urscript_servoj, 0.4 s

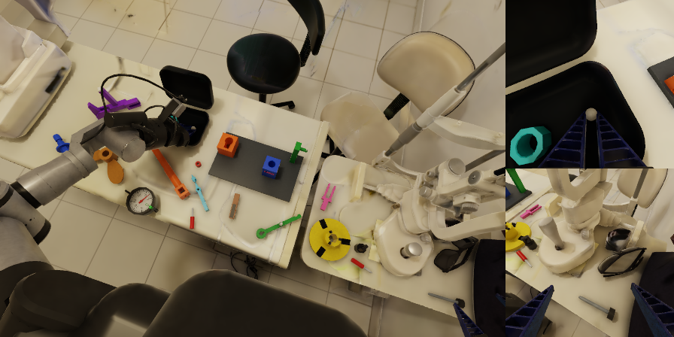R joints 65 -76 -35 -91 19 -50 -12, 231 -522 133, 70 38 -61, 48 -88 0, 103. L joints -24 66 -33 -88 73 29 99, 496 323 9, 64 -30 -71, -42 -91 0, 15. Camera 163 0 786, 32 10 -94, 31 -95 0
servoj([1.1352, -1.3212, -0.6144, -1.5949, 0.3271, -0.8799, -0.2073]) # right
rq_move(0) # right
servoj([-0.4228, 1.1596, -0.5795, -1.5290, 1.2788, 0.5065, 1.7284]) # left
rq_move(217) # left

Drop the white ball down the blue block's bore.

servoj([-0.4224, 1.2339, -0.5444, -1.6344, 1.2589, 0.5575, 1.6318]) # left
rq_move(255) # left
